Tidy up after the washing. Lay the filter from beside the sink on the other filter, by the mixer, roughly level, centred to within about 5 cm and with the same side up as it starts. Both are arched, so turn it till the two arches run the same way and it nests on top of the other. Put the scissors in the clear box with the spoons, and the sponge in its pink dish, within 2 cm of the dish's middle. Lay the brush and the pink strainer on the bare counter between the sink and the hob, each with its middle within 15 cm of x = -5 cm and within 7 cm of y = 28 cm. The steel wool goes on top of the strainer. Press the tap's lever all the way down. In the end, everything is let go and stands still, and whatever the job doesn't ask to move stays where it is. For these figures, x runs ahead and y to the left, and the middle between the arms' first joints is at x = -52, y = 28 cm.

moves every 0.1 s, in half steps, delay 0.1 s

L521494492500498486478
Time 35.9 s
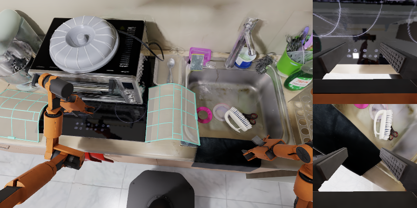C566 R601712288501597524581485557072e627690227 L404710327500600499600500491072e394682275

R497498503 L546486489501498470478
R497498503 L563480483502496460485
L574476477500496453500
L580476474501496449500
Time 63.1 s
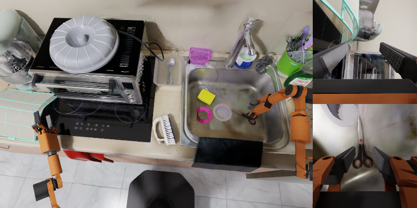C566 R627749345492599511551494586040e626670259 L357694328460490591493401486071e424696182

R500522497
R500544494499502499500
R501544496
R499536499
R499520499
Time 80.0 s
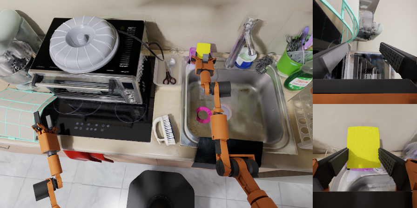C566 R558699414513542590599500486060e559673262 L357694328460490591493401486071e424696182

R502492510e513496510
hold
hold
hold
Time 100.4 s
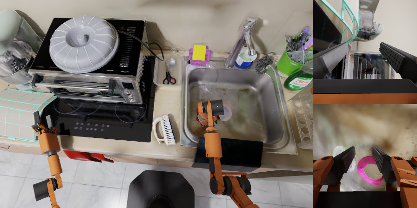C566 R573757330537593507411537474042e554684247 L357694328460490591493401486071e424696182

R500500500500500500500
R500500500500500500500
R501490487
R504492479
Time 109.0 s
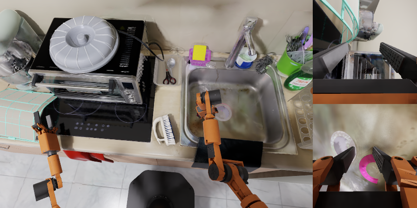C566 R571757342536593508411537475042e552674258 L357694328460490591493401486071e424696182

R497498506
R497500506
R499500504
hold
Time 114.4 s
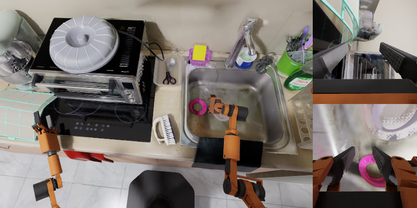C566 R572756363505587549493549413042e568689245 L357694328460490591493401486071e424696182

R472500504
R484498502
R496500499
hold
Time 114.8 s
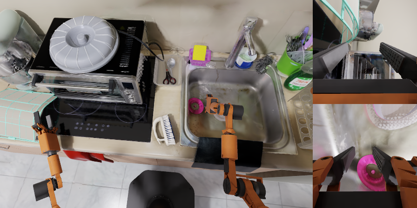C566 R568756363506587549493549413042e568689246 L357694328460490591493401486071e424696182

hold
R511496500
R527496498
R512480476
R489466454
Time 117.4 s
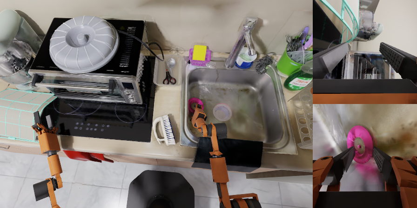C566 R549755351505579561468559426042e564698226 L357694328460490591493401486071e424696182

hold
hold
R500498500500500500460
R500496500500500500460
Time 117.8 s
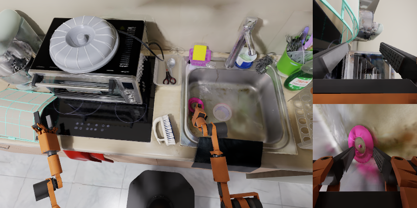C566 R549754352505579561468559426036e565698227 L357694328460490591493401486071e424696182

R501490501500500500470
R501486501500500500489
R503480500500500500490e519502509
R504474498500500500490e523502511
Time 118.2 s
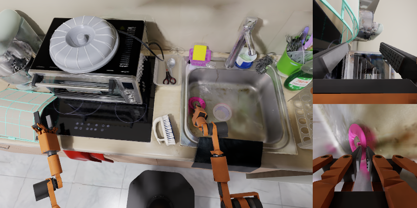C566 R549752351505579561468559426010e565698227 L357694328460490591493401486071e424696182

R506470500
R506464500
R506462500
R506464500
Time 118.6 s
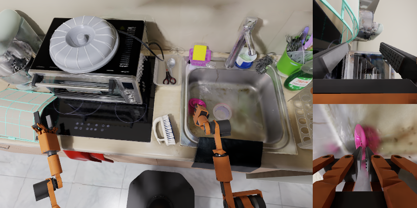C566 R550746351506579561468559426007e568698229 L357694328460490591493401486071e424696182

R506466500
R504466501e516498515
R503480500e516498512
R501496501
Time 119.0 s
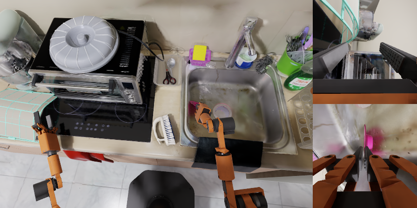C566 R551739351505579561468559426003e569697231 L357694328460490591493401486071e424696182

hold
hold
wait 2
R503466494503492497497
R504436490507486496497
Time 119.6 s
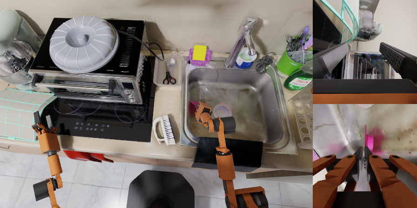C566 R551737351505579561469559426003e570697231 L357694328460490591493401486071e424696182

R507414487508484494497
R508402486508480494497
R507400484510480495497
R508398483511480494497
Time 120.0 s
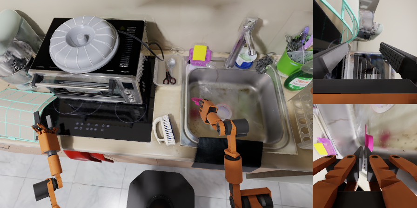C566 R552718348499575566483565426003e575698232 L357694328460490591493401486071e424696182

R491406483514468494497
R471416484517458497497
R456444483517456499497
R444468483516454501497
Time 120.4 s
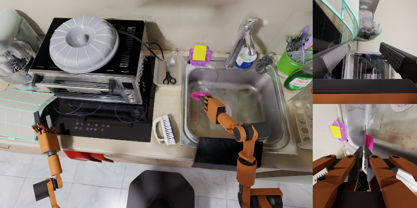C566 R548699344483567572504574432003e583697234 L357694328460490591493401486071e424696182

R437482485514452502497
R434490485514452502497
R433496486514452502497e527502489
R427498487516452504497e520500497
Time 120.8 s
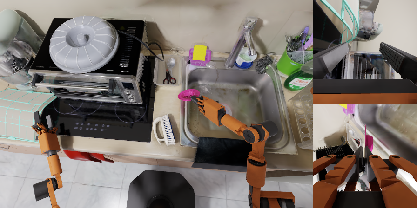C566 R535695341456559568526581447003e592698232 L357694328460490591493401486071e424696182

R423512488513460504497
R426526494511466502497
R436536498507478501497
R449544502503488500497
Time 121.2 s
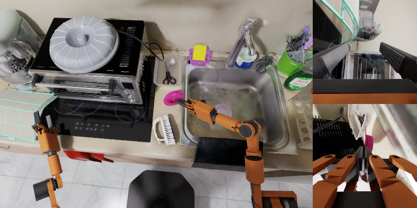C566 R520699339437552558538586465003e594698231 L357694328460490591493401486071e424696182

R473542499503494500497
R493538499
R500522500
R500504500
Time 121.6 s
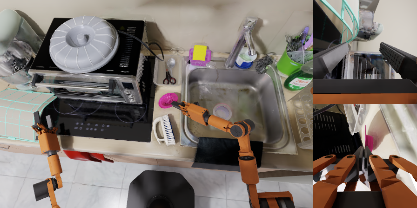C566 R515707339434551556539586468003e593699229 L357694328460490591493401486071e424696182

hold
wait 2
R504512498496500496521
R506524497493500493521
R504526496493500493517
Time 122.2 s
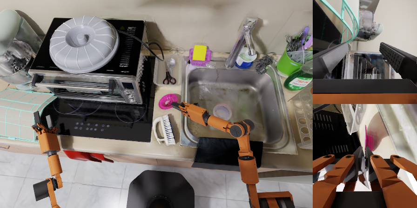C566 R515709339435553555540585466012e593699229 L357694328460490591493401486071e424696182

R505526494494500492500
R510522493496500493500
R514518488496500496500
R521506481
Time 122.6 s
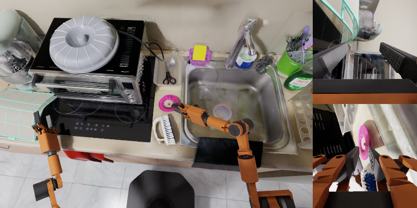C566 R517714338438558553545581463022e593699230 L357694328460490591493401486071e424696182

R529496475
R532472472
R533452474
R518470487
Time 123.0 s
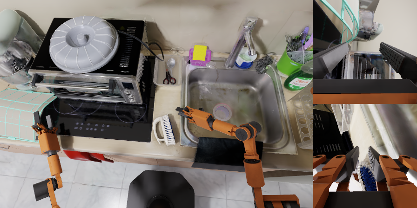C566 R522711332438559552546580462022e597699227 L357694328460490591493401486071e424696182

R504494498
hold
hold
R527484506498502490540
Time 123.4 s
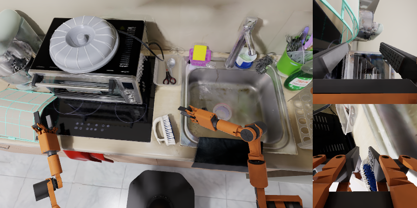C566 R524708331438559552545581462022e599699228 L357694328460490591493401486071e424696182

R556466514499504480540
R584462527503506473538
R602466538502508469519
R607480543502510466509
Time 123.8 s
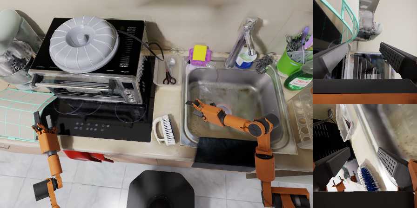C566 R537703334450568553556572460066e605694237 L357694328460490591493401486071e424696182

R609488548502508466500
R609492548502508469500
R609494548502508469500e524468536
R609494548500508467500e521468536
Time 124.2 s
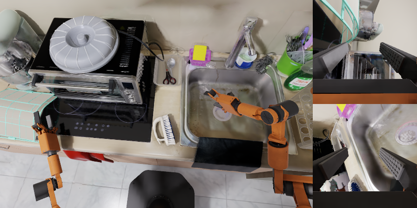C566 R561700345472577557570557457070e613686248 L357694328460490591493401486071e424696182

R608494549500510467500
R608494549502508466500
R608494546502508469500
R608494546502508469500
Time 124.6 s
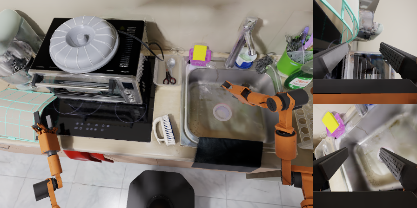C566 R585699355495581558579539452070e618679254 L357694328460490591493401486071e424696182

R608494546500508467500
R608492549502510469500
R605494549502508469500e499484518
R599502552501506470500e491488519
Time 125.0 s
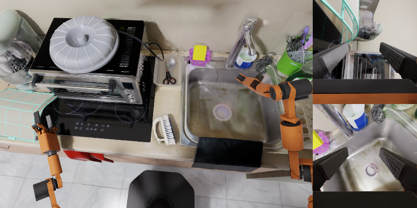C566 R609698365519579558583519447070e623673259 L357694328460490591493401486071e424696182

R592510557501508476500
R583512564501506479500
R573520566501504482500
R558522563501504487500e472486526
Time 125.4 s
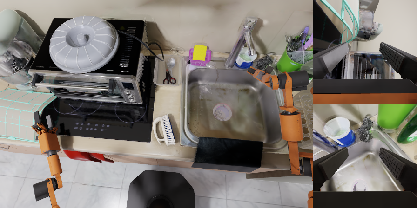C566 R628701378536574557582504443070e621669263 L357694328460490591493401486071e424696182

R547522555501502490500e467486526
R521512531
R503502508
hold
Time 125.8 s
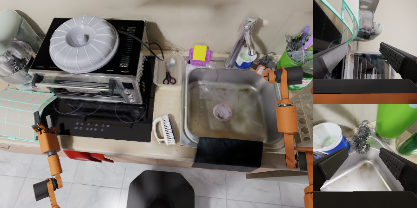C566 R637705386541571557582499442070e618667267 L357694328460490591493401486071e424696182

hold
hold
R509516517
R519534535
R519536535
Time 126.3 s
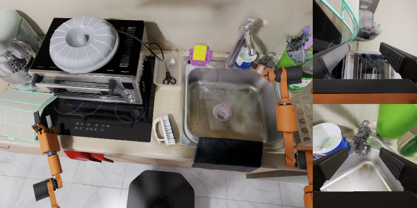C566 R638707389541571557582499442070e617666268 L357694328460490591493401486071e424696182

R518532531e474488519
R518530528e471488519
R515530525
R506516514
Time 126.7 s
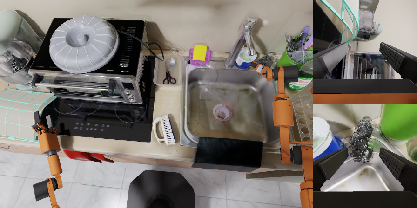C566 R642715395541571557582499442070e612664272 L357694328460490591493401486071e424696182

R502502504
hold
hold
hold
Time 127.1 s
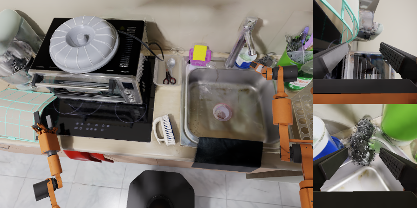C566 R643716397541571557582499442070e611662273 L357694328460490591493401486071e424696182

hold
R500500500499502499460
R500500500499502499460
R499498501500500500469
R500500500500500500477
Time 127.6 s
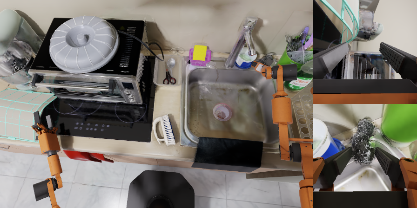C566 R643715397541571557582499442053e611662273 L357694328460490591493401486071e424696182

R501500499500500500477
R500500500500500500477
hold
hold
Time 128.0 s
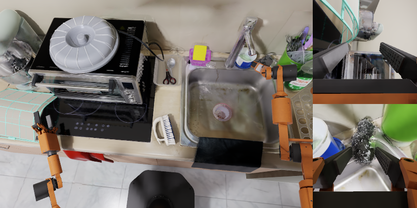C566 R642716397541571557582499442053e612662273 L357694328460490591493401486071e424696182

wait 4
R501474484
R500448467
R488444445500496500490
R473438436500492500490
R454450424500486500490e513548452
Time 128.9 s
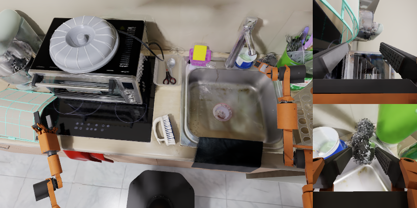C566 R640705389540571558583499444053e616667267 L357694328460490591493401486071e424696182

R438454420500482500490e508550447
R425470422499478501490
R410472432500470500490
R401484445500466500490
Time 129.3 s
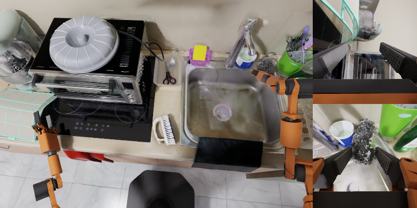C566 R625695373530571564591499458053e619676258 L357694328460490591493401486071e424696182

R395496454500464500490
R391496458500462500490
R391500458500460500490
R390500459500460500490
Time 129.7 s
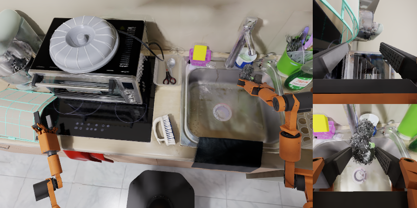C566 R603693363511571570599499486053e620681251 L357694328460490591493401486071e424696182

R390498459499462501490
R388498461499462501490
R390500462500460500490e480514492
R387502462500460500490e474514495
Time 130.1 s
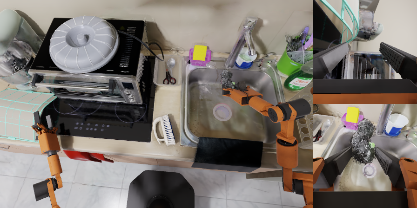C566 R579693355490571570599498516053e618683248 L357694328460490591493401486071e424696182

R386504464499464501490
R386506469499464501490
R386510472501464501490
R385516477501466501490
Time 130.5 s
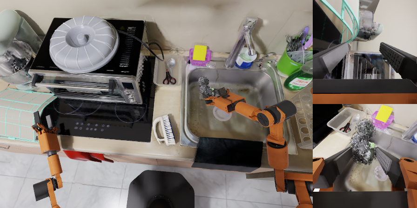C566 R555694348470571564590499543053e613685249 L357694328460490591493401486071e424696182

R385520482500468500490
R386522486500470500490
R385524488500472500490
R403534489499476501490
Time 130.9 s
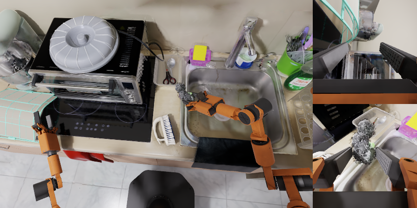C566 R530699344456571555577499563053e605687251 L357694328460490591493401486071e424696182

R423542491499482501490
R453550494500492500490
R476554496
R491546497
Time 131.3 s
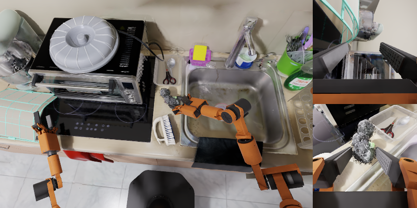C566 R516708343450571550570499571053e599688251 L357694328460490591493401486071e424696182

R499534499
R499518499
R500504500
hold
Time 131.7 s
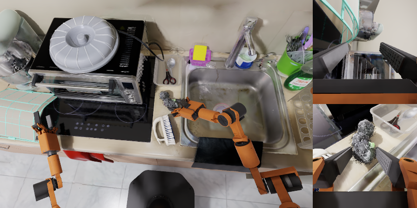C566 R515714343450571550570499571053e598690248 L357694328460490591493401486071e424696182

hold
hold
R500500500500500500519
R500500500500500500519
R500500500500500500517
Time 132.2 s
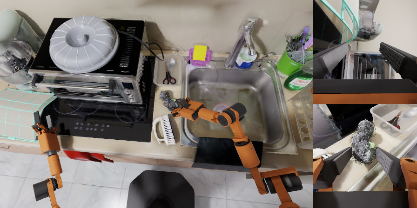C566 R515714343450571550570499571060e598690248 L357694328460490591493401486071e424696182

R500500500500500500506
hold
hold
R508478491
R518458481
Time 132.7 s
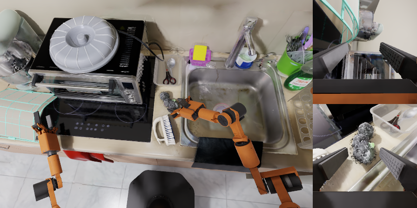C566 R515714342450571550570499571070e599690248 L357694328460490591493401486071e424696182

R528442477
R533432474
R540422472
R546414469
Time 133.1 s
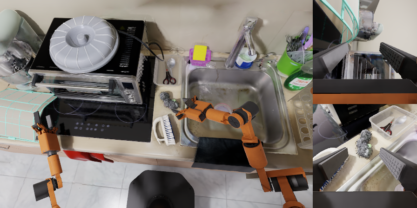C566 R521701337450571549570499572070e603688250 L357694328460490591493401486071e424696182

R540424475
R532438481
R517468491
R504492498
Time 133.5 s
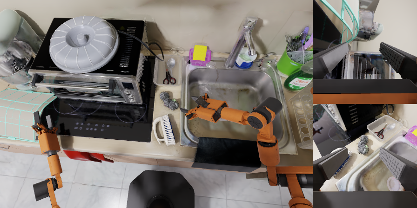C566 R529686332450571550570499571070e607683254 L357694328460490591493401486071e424696182

hold
hold
hold
hold
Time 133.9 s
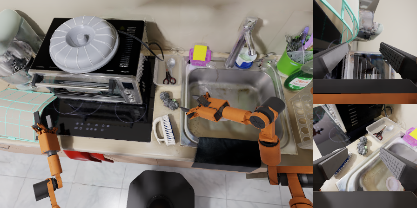C566 R529685332450570550570499571070e607683255 L357694328460490591493401486071e424696182

hold
hold
hold
hold
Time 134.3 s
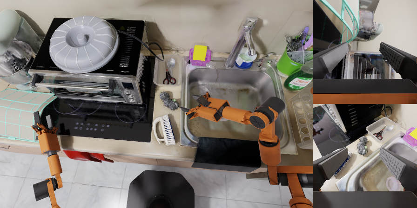C566 R529685332450570550570499571070e607683255 L357694328460490591493401486071e424696182

hold
hold
hold
hold
